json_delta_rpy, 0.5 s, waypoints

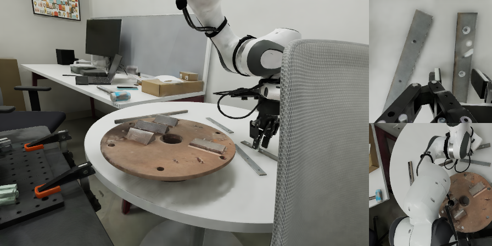R 719 -168 23, -2 0 -100, 100 -2 -2, 42. Camera 150 -499 298, 57 75 -34, 81 -58 9

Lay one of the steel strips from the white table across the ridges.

{"arm": {"position": {"x": 10.6, "y": -0.4, "z": -12.1}, "rotation": {"roll": 0.2, "pitch": -1.1, "yaw": 0.2}, "grip": 0.49}}
